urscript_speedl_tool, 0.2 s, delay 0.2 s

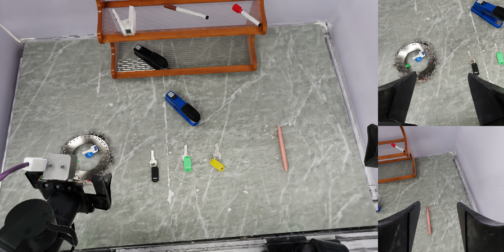R 347 394 119, 14 21 97, 99 0 -14, 62. L -230 550 69, 9 50 86, 99 2 -12, 89. Camera 748, -1 95 31, 100 1 0

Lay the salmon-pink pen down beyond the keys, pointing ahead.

speedl(in_tool([0.000, 0.000, 0.000, 0.00, 0.00, 0.00]), a=5) # right
rq_move(77) # right
speedl(in_tool([0.000, 0.000, 0.000, -0.01, 0.00, 0.01]), a=5) # left
rq_move(0) # left
